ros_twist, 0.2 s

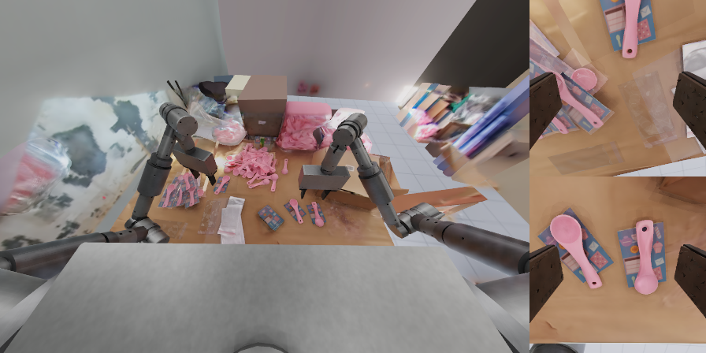R 394 -202 104, 0 0 -100, -3 -100 0, 78. L 459 254 125, 0 0 -100, -40 -92 0, 77. Base. Head 0 52. Camera 83 0 637, 61 0 -79, 1 -100 1

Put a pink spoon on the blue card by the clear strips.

finished: true
